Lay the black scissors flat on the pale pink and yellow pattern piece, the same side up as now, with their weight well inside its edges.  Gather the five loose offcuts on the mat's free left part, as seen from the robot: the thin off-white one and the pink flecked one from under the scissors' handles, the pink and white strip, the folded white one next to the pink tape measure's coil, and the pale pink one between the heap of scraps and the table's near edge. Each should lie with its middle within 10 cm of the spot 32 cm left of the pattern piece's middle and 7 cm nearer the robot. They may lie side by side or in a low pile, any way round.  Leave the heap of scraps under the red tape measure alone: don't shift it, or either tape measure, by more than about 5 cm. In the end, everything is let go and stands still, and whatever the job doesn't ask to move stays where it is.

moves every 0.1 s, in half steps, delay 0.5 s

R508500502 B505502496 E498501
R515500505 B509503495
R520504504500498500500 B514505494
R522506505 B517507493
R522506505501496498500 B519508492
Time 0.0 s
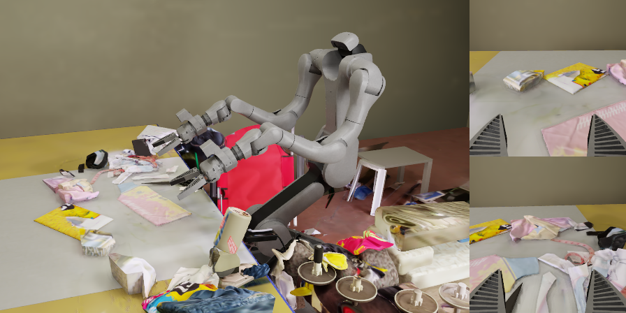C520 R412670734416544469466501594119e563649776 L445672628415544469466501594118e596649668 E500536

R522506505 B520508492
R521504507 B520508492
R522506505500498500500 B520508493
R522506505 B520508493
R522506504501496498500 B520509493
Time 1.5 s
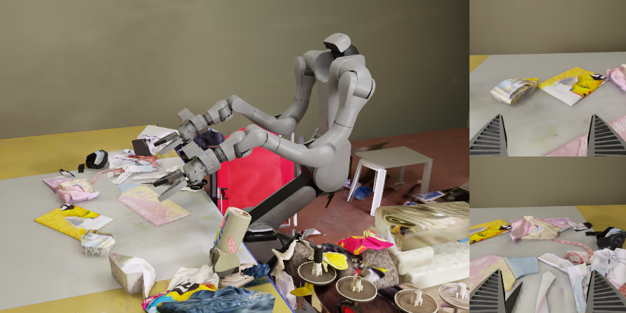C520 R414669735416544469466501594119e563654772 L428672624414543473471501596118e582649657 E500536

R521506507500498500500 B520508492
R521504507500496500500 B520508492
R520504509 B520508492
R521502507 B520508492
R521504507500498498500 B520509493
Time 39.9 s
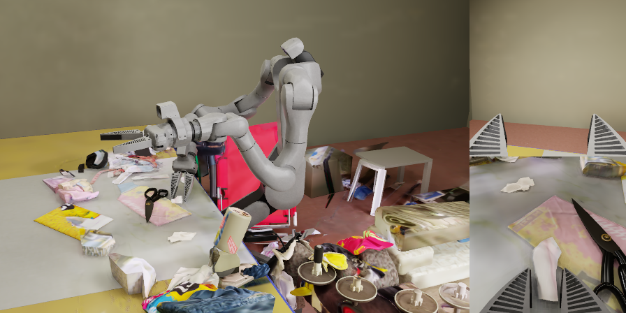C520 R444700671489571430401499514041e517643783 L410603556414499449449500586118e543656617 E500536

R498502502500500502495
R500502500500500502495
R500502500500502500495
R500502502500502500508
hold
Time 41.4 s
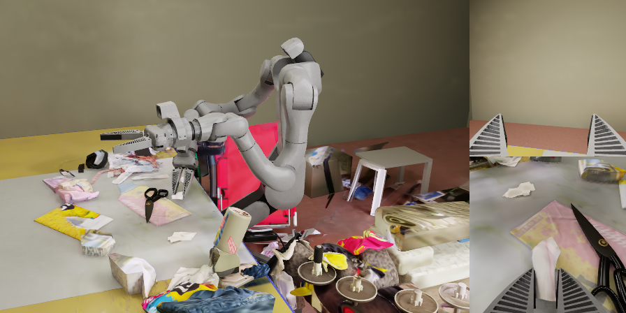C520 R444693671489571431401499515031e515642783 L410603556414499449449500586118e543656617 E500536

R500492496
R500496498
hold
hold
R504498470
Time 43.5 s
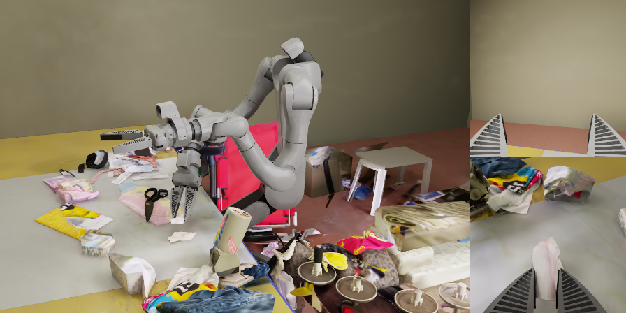C520 R453688600489571431401500516031e505644727 L410603556414499449449500586118e543656617 E500536

R496514504502500502514
R500510502502500500509
R500508502
R500506502
R500506502
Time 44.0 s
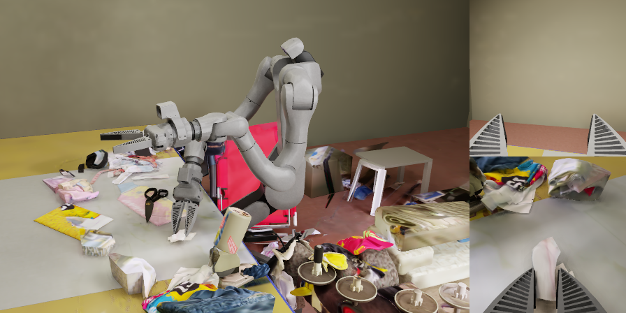C520 R453697595488571430401499516039e506644722 L410603556414499449449500586118e543656617 E500536

R500506502
R500504502
hold
hold
R498472504
R495442510
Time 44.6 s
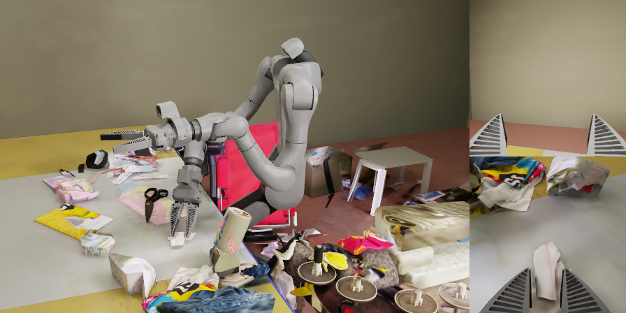C520 R454698595488571431401499516043e506644722 L410603556414499449449500586118e543656617 E500536

R473430536
R459436563500504500500
R436468597504508500500
R431490613504508498500
R420502624504510498505
R422502624504510500505
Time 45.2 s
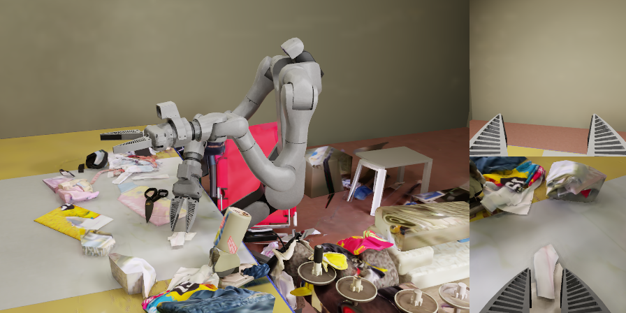C520 R453690598489571431401499515043e504643725 L410603556414499449449500586118e543656617 E500536

R424502622504510500505
R424500620504508498500e471478586
R422498620504508498500e471472586
R412494625504510502500
R416496626504510500500
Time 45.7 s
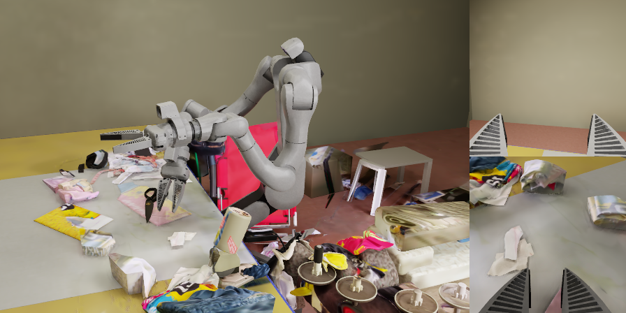C520 R434686628484574435403500524047e496641742 L410603556414499449449500586118e543656617 E500536

R422498624504510500500
R420496624504510500506
R422498622504510500506
R418494622504510500505
R420494622504510500500
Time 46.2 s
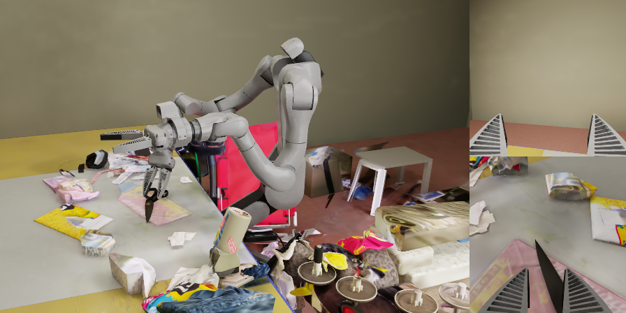C520 R418687655481576438404500530048e492636759 L410603556414499449449500586118e543656617 E500536

R418494624504510500500
R422496624504510500500
R422496624506510500500
R422496622506508500500
R432502603502506500505
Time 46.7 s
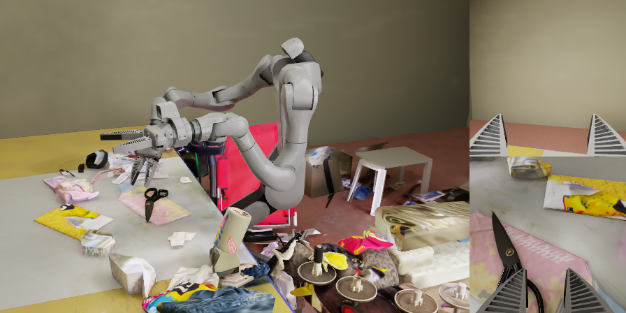C520 R399687685477578442407500537054e489629772 L410603556414499449449500586118e543656617 E500536

R441508586500506502505
R457522561498504504500
R471530542496500504500
R488520521
R496504504
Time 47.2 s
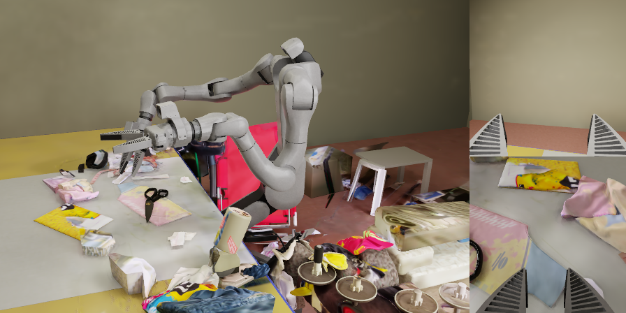C520 R381688714474581447410500544056e485622776 L410603556414499449449500586118e543656617 E500536

R498496496
R500498496
hold
hold
R489512487500504500500
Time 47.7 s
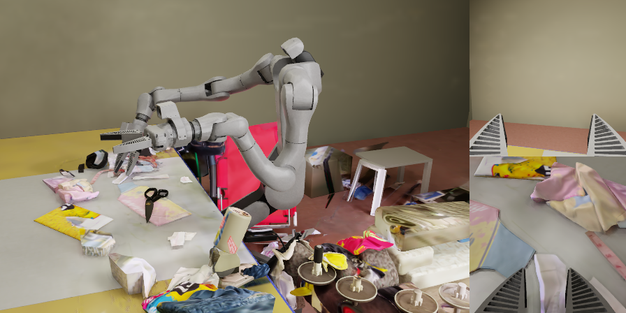C520 R374693725471579446411499546057e483621774 L410603556414499449449500586118e543656617 E500536

R478524478500510500500
R480526478500510500500
R485524483498508500500
R491520491498506500500
R496516494
R498510496
R498508498
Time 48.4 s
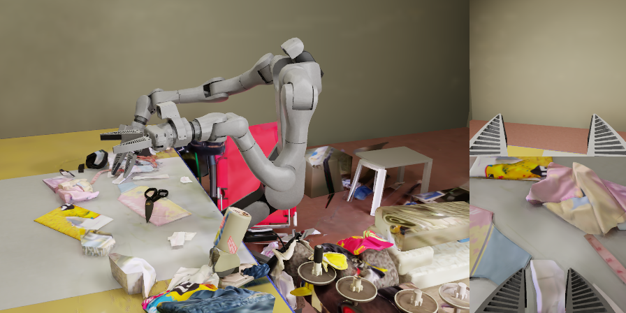C520 R371696721469579447413499550057e482621771 L410603556414499449449500586118e543656617 E500536

R498506500500502500495
R500504500500502500495
R500504500500502500495
R502506502500502500495
R502506504500502500495
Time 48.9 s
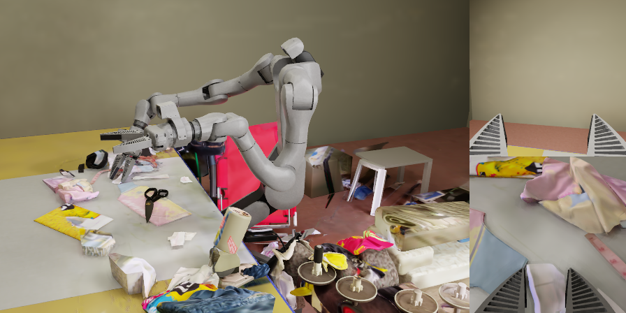C520 R370700720468579448414499552057e482622768 L410603556414499449449500586118e543656617 E500536

R502506504500502498495
R500506506500502498495
R500504506500502498495
R500504506500500500495
R500504506502500500495
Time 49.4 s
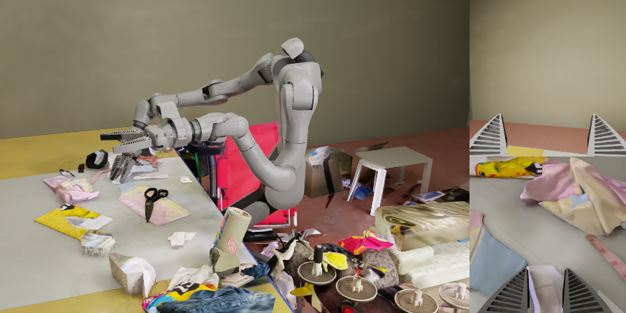C520 R370700719467579448414498552047e482623768 L410603556414499449449500586118e543656617 E500536

R502496502502500500495
R504486500502500500508
R506470494
R509460491
R509454485
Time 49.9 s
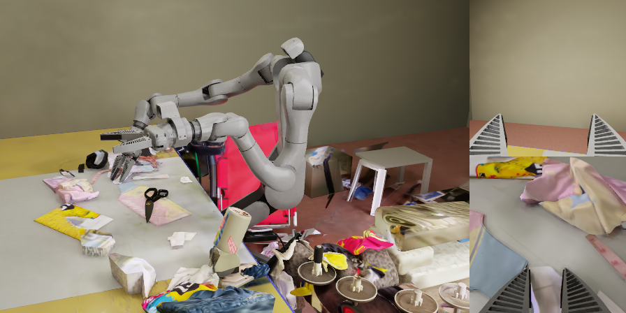C520 R370700719467578447414499552043e482622768 L410603556414499449449500586118e543656617 E500536

R511454485
R509472491
R502490498
hold
R500496498
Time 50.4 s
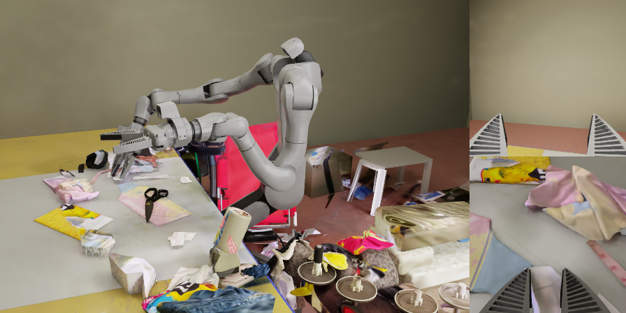C520 R372693717468579449414498551043e483622771 L410603556414499449449500586118e543656617 E500536

R500496498
R500496498
hold
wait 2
R512498477
R526498456498496500500
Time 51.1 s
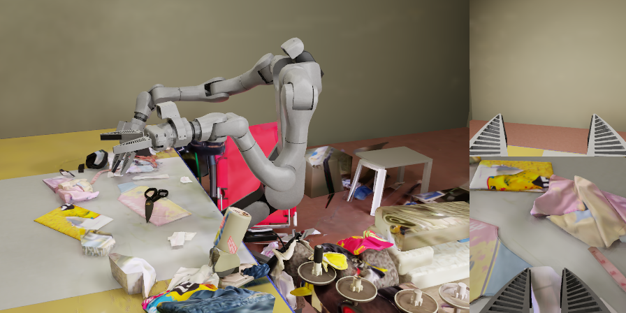C520 R373689716467579448414498552043e483621772 L410603556414499449449500586118e543656617 E500536

R548500422498492498500
R560500400500490500500
R568500381500488500500
R570500379500488498500
R572498377500488498500
R572500375498488500500
R576502374498488500500
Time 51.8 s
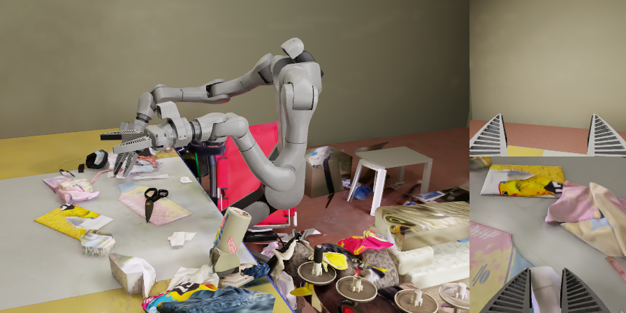C520 R380688703469579447413498549043e485624771 L410603556414499449449500586118e543656617 E500536

R576502376500488498500
R576500374500486498500
R574496373500486500500
R570494375500488500500
R570494375498488500500
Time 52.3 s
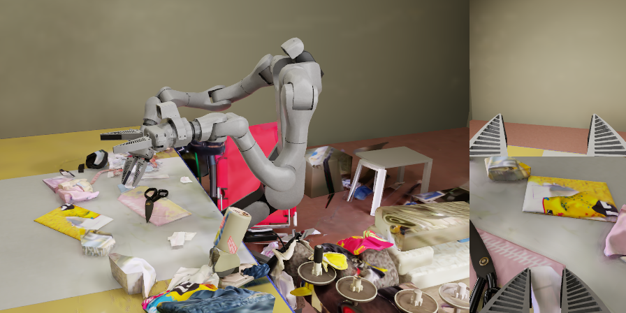C520 R396687674473579444409498541043e486629762 L410603556414499449449500586118e543656617 E500536

R570494375498488500500
R570498379500488500500
R572498379500488500500
R570492377500488500500
R568492377500488502500
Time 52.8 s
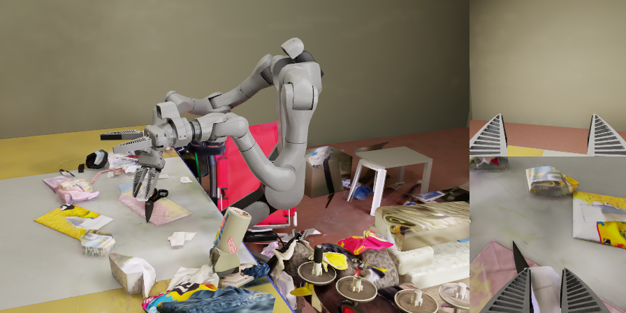C520 R414687643480579442405499531043e487633746 L410603556414499449449500586118e543656617 E500536

R566490377500488502500
R561498388500488502500e512472425
R554504396500488502500e511470435
R529530436500494502500
R513550465
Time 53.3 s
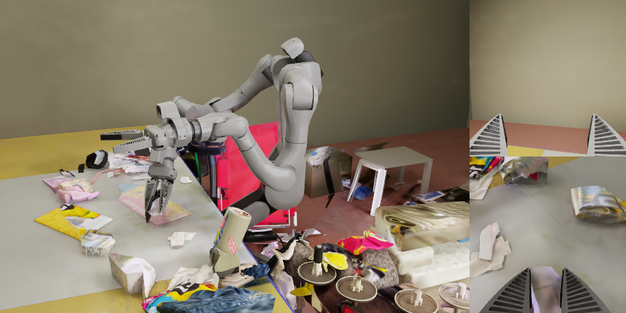C520 R433687612487579440402500522043e490631725 L410603556414499449449500586118e543656617 E500536

R505550488
R504536494
R502518496500498500514
R502508498500498500514
R502502496500498502509
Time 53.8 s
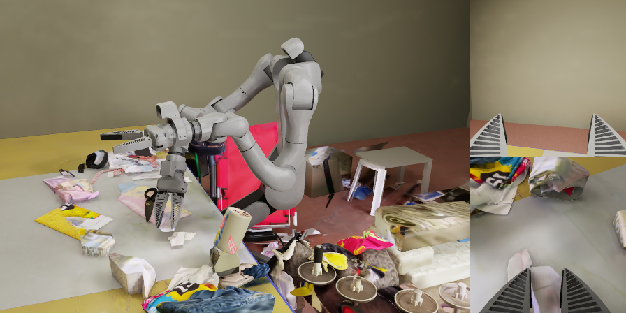C520 R442694595490579440401500516043e493628713 L410603556414499449449500586118e543656617 E500536

hold
hold
hold
hold
hold
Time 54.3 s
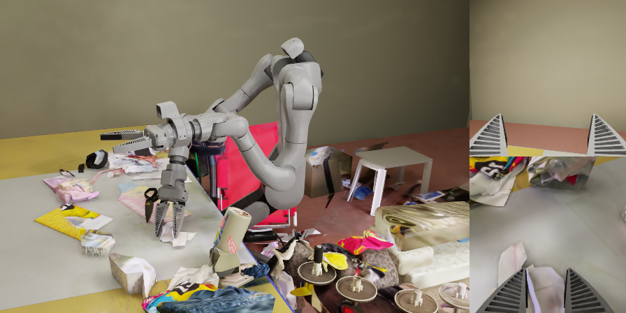C520 R442698595490579440401500516055e495630713 L410603556414499449449500586118e543656617 E500536

R500470504
R499440510
R484434549498510500500
R473442582498520500500
R470482620500528500500
R475506636500532498500
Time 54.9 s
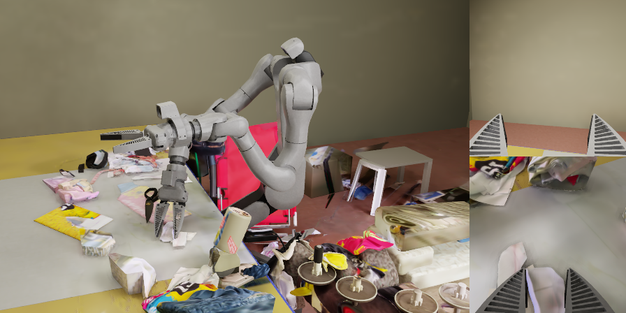C520 R443695595490579440401499515055e495631715 L410603556414499449449500586118e543656617 E500536

R476520645502534496500e486530621
R455510663502538502500e492526628
R445506682502542504500e514534628
R449510683502542502500e535538613
R461516661502536500500
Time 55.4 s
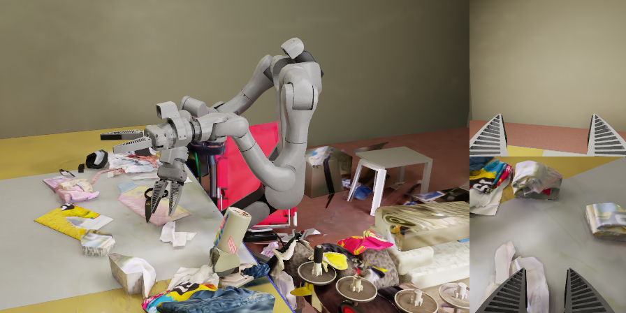C520 R438685613480577440405499531055e495636726 L410603556414499449449500586118e543656617 E500536

R470516644500534500500
R477518643500532500500
R481518641500532498500e547510588
R477516641500534498500e541498594
R464510650500536502500
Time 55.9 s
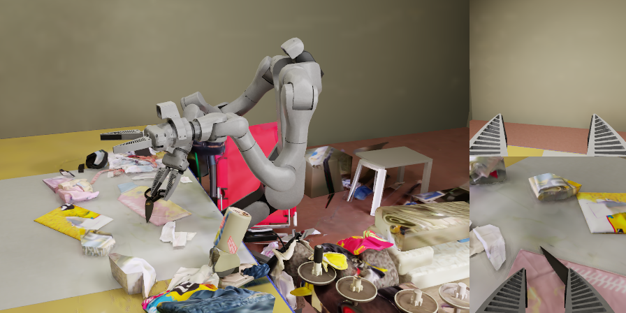C520 R427684650460576449420498559055e499643751 L410603556414499449449500586118e543656617 E500536

R468510646500534500500
R477514641500532498500
R475512640500532500496e542474584
R477512641500534500500e542468584
R474514630502530502500
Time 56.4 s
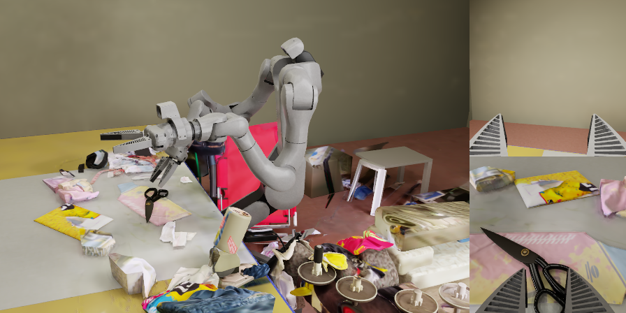C520 R418685689445575463443499582055e511646771 L410603556414499449449500586118e543656617 E500536

R482524605500524502500
R488536575498512502500
R491544559500504504500
R499530536
R505514516
